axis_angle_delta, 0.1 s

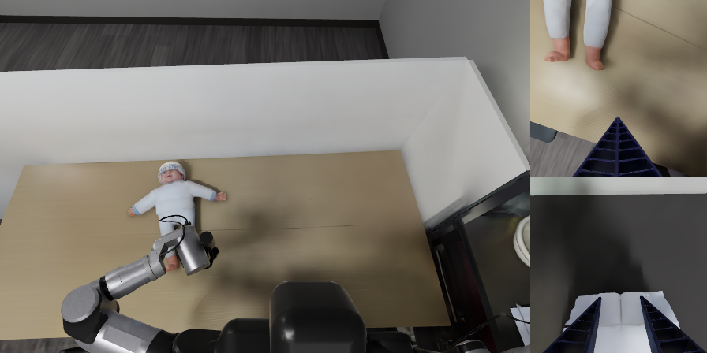R 50 -855 316, 0 -65 -76, -100 0 0, 48. L 296 279 213, 15 7 -99, 43 -91 0, 0. Camera 70 58 1257, 48 0 -88, 0 -100 0

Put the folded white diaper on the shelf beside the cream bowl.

right position: 0.1 -0.7 -1.2; rotation: 0.99 0.14 0.02 2.5; gripper: 2.5
left position: 0.0 0.0 0.0; rotation: 0.28 0.40 0.87 0.1
